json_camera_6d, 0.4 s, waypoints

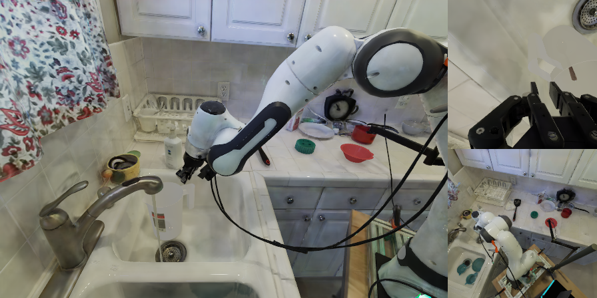R -143 112 827, -33 66 68, -52 47 -71, 24. Camera 569, 6 -85 -51
{"arm": {"position": [-0.143, 0.112, 0.827], "rotation": [0.785, 0.591, -0.188, -0.523, 0.467, -0.713], "gripper": 0.024}}

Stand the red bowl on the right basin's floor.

{"arm": {"position": [0.024, 0.069, 0.872], "rotation": [0.521, 0.606, -0.602, -0.849, 0.441, -0.291], "gripper": 0.024}}
